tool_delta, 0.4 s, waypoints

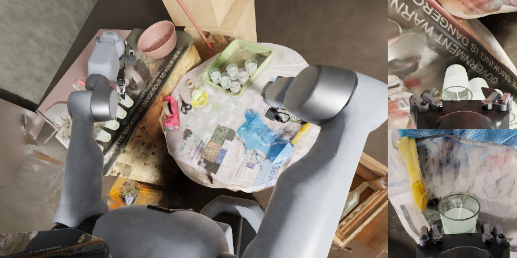R 201 843 425, 37 91 18, -68 13 72, 62. L -654 583 592, -52 85 -11, 20 0 -98, 89. Camera 868, -33 84 42, 93 37 0

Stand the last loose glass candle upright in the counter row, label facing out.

R497500488499501500485 L500500500500500500501
